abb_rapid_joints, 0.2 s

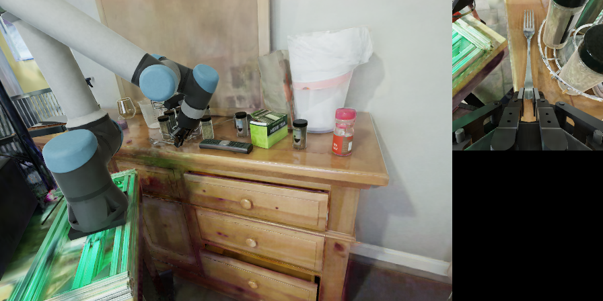R joints -193 -96 137 -101 -67 213, 269 174 34, -37 48 -80, 79 61 0, 11. Camera 224 -609 355, 24 86 -44, 94 -32 -12
MoveAbsJ [-192.6,-96.2,136.7,-100.5,-67.3,213.4], vmax, fine, tool0;
g_MoveTo 10.9;

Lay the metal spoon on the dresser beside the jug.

MoveAbsJ [-192.5,-95.9,136.9,-100.8,-67.3,213.4], vmax, fine, tool0;
g_MoveTo 2.6;
